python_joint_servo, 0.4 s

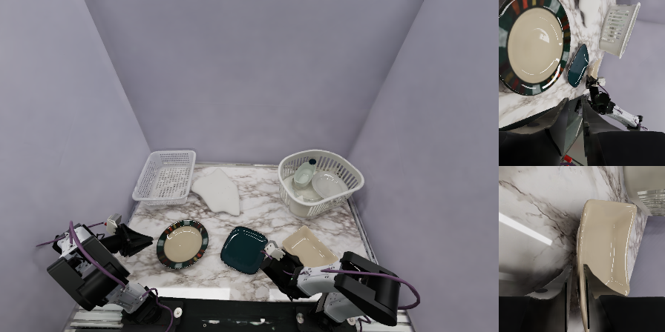R joints 58 82 14 5 54 -6, 207 -221 21, 82 -19 -54, 37 -55 75, 15. L joints 55 84 52 -76 62 22, 198 349 167, 63 -62 -46, 33 -32 89, 19. Camera -127 -23 902, 71 1 -71, 3 -100 2
right.servo_j([1.013, 1.424, 0.249, 0.094, 0.934, -0.107])
right.gripper.move(0.015)
left.servo_j([0.961, 1.473, 0.904, -1.334, 1.083, 0.377])
left.gripper.move(0.019)

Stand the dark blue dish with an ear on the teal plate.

right.servo_j([1.070, 1.146, 0.487, -0.559, 0.933, 0.172])
right.gripper.move(0.016)
left.gripper.move(0.018)
